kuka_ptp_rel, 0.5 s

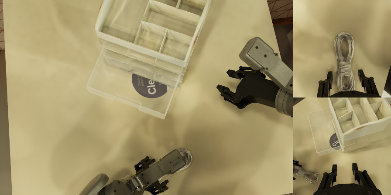R joints 80 91 -93 -135 83 36 -4, 372 -167 288, 52 48 -70, 68 -73 1, 33. L joints -1 36 53 -122 -4 61 -21, 226 6 50, 18 -47 -87, -93 -36 0, 56. Camera 182 45 1048, 24 -5 -97, -19 -98 0

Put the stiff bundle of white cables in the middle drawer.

R: PTP_REL {A1 0.11, A2 0.13, A3 0.03, A4 -0.10, A5 -0.01, A6 0.05, A7 0.08}
R: GRIP(33.7)
L: PTP_REL {A1 -0.65, A2 -1.01, A3 1.04, A4 1.88, A5 0.54, A6 -0.84, A7 -0.07}
L: GRIP(56.1)
